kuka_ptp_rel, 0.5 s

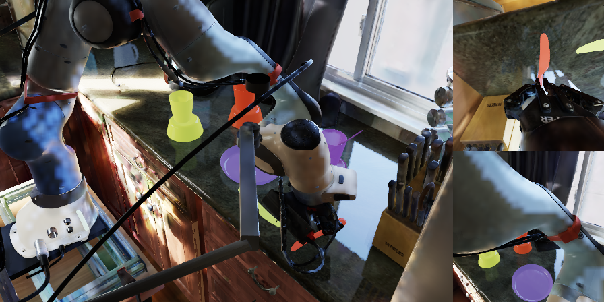R joints -39 27 -12 -114 43 150 -76, 445 -495 19, 35 -4 -94, 15 99 1, 16. Camera -147 -859 746, 50 62 -60, 78 -62 0

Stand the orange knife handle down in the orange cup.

PTP_REL {A1 -0.02, A2 -2.07, A3 -0.24, A4 -0.22, A5 -2.24, A6 -1.41, A7 2.01}
GRIP(0.3)
